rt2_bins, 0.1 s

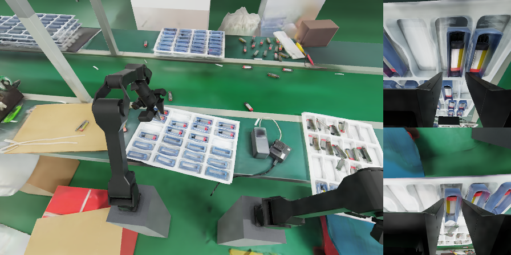R 61 -560 42, 37 -3 -93, 16 99 3, 22. L 383 202 43, -9 -36 -93, 98 -18 -2, 36. Camera -121 5 700, 57 6 -82, 10 -99 0

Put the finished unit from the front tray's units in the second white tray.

0 128 128 126 128 128 128 220 128 128 126 128 128 128 146
